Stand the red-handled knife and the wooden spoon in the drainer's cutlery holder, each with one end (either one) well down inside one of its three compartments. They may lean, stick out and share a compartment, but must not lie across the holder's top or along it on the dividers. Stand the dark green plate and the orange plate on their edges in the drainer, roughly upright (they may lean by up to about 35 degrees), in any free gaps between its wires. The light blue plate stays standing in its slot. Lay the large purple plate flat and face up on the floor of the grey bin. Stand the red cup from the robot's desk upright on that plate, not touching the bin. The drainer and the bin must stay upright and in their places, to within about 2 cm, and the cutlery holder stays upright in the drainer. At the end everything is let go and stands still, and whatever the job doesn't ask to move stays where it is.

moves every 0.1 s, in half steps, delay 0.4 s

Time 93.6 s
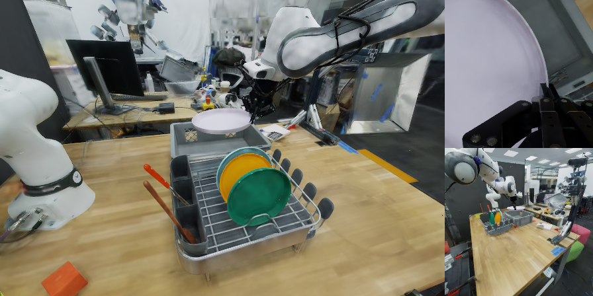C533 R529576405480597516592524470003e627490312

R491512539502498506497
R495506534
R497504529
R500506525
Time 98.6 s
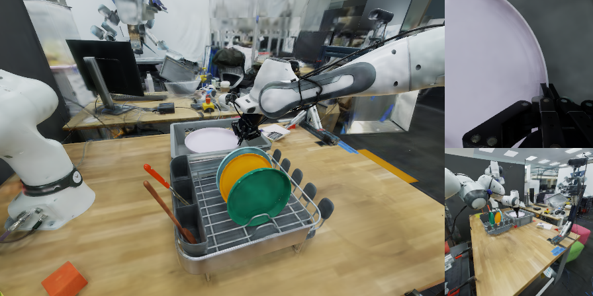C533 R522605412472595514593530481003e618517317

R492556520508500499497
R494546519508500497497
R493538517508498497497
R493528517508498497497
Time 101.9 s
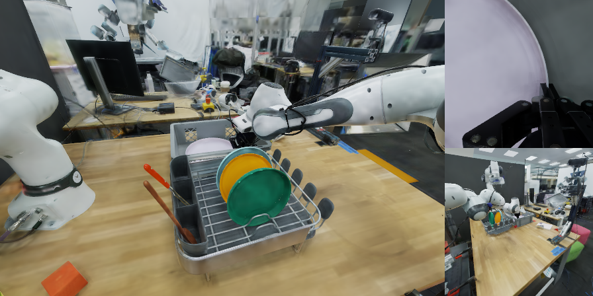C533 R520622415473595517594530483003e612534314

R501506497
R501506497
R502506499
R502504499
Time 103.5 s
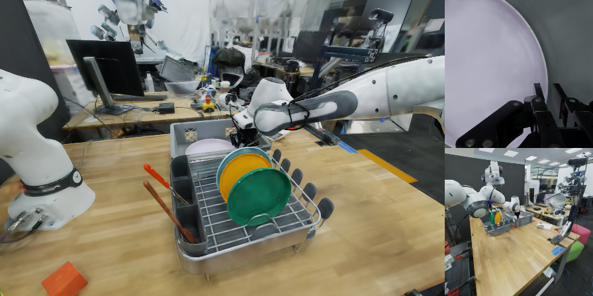C533 R521617415473595517594530482017e614528316

R528364437494516494500
R537380413494524494500
R543390395494532494500
R551406376493540492500
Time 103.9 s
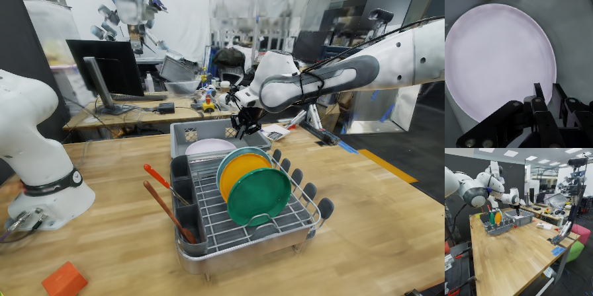C533 R520595415472594519593532483017e619512316

R557414363494544494500
R563426348495552493500
R568432340497558492500
R573438330497566492500
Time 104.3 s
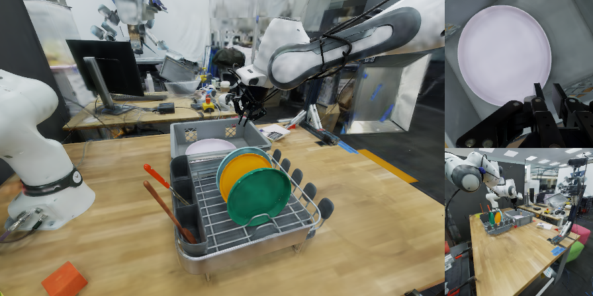C533 R523577406476595521591529471017e624493312

R576438326499570492500
R578438324501576491500
R576436320501580491500
R576436320501582491500
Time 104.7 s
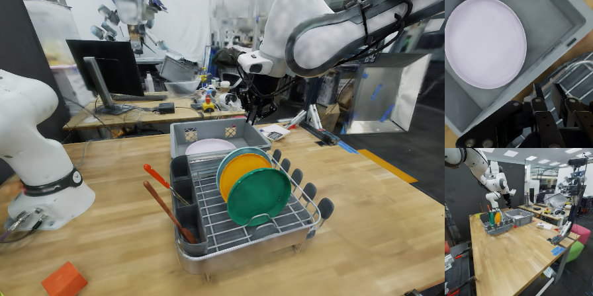C533 R528567386486596522582524448017e628473300

R572436321501582491500
R572444326501584491500
R568454327501584491500
R564470329500584494500
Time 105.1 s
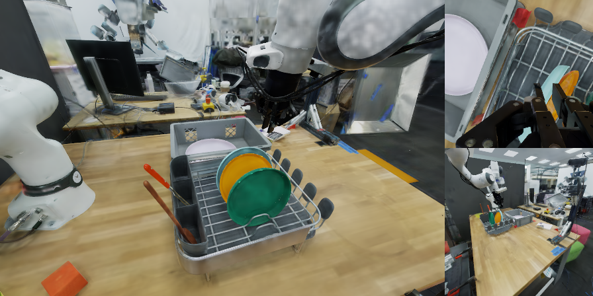C533 R537560360499597523558519421017e631458281

R562482329500582494500
R562498329500582494500
R561508332500582494500
R562520334500582494500
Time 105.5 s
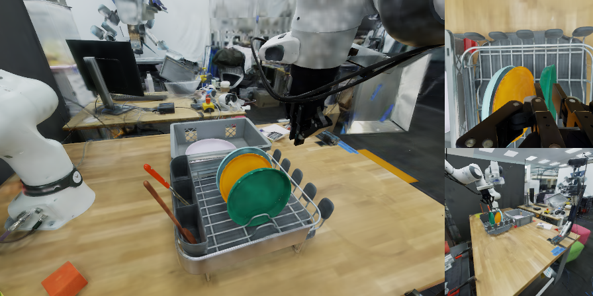C533 R547555334515597519520516403017e633450263

R563526336500580494500
R563532336500580494500
R564536333501580496500
R564536333501578496500
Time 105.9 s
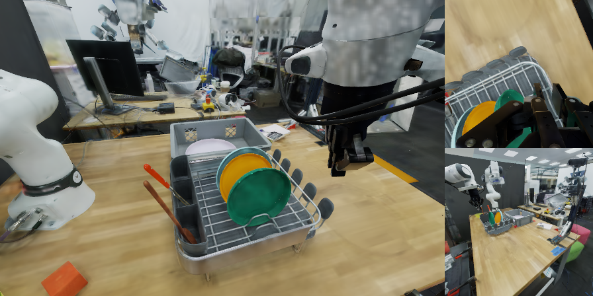C533 R557557308527596509478515404017e637447249

R564536333502576495500
R564536333502572495500
R562538334502570495500
R555544338503566497500
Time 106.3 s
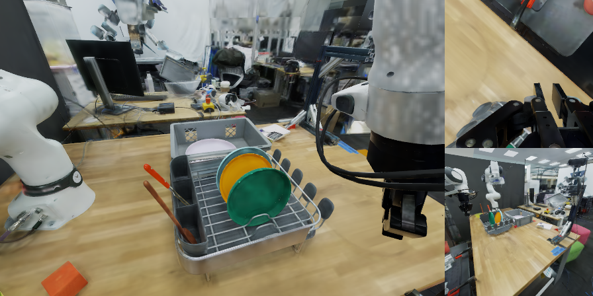C533 R567564284533594494441515421017e641446239

R548552343505562496500
R521566367506554500500
R496582387507548502500
R469578426503536503500
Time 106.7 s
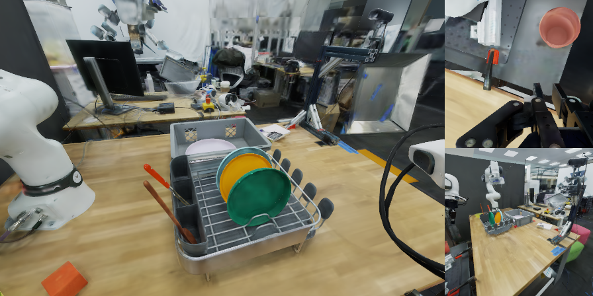C533 R578572258533592479416519448017e647447227

R451572452499528503500
R444552469494518502500
R444538473491514503500
R450518478491508503500
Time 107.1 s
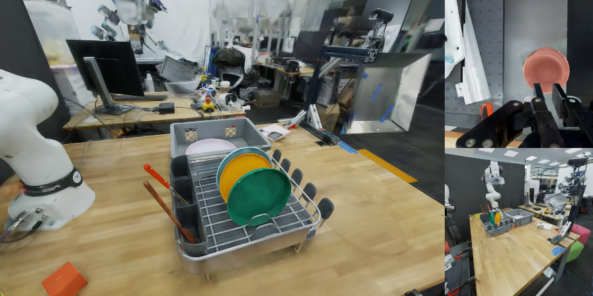C533 R585583238530592474406523474017e652448220

R455504482492504503500
R459496485495500504500
R461492486
R464492487
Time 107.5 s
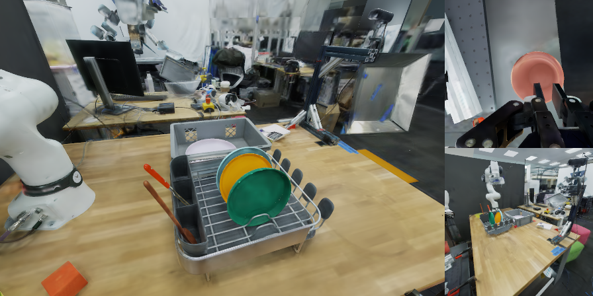C533 R583592236527592472404523484017e645447226

R466492489
R471494489
R481496494
R490500497
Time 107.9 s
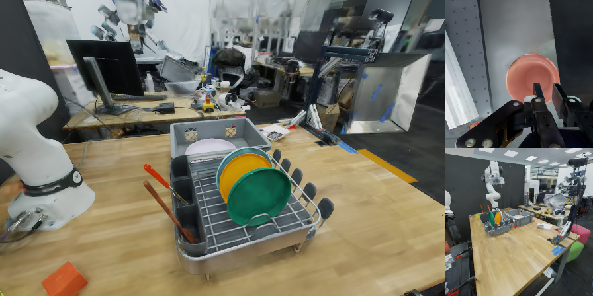C533 R581593235527592470404523485017e643447230

hold
hold
hold
hold
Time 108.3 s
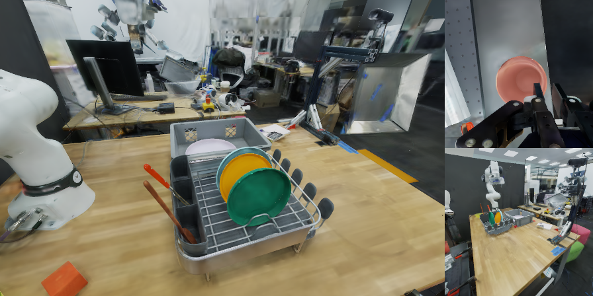C533 R577592233525592470404521484017e642447231

hold
hold
hold
hold
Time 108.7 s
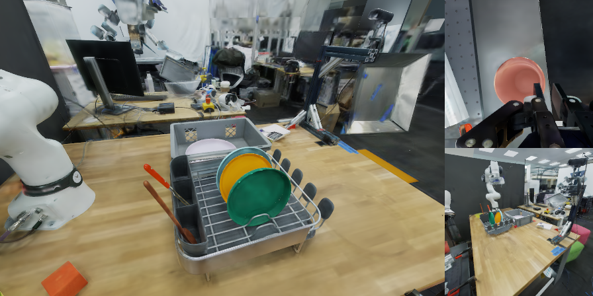C533 R577593233525592469404521484017e641447232

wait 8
R504508499500500500512
R508516497500500500512
R512536492500500500510
R516556486
R515566482
R512570479492502496500
R505566479490504497500
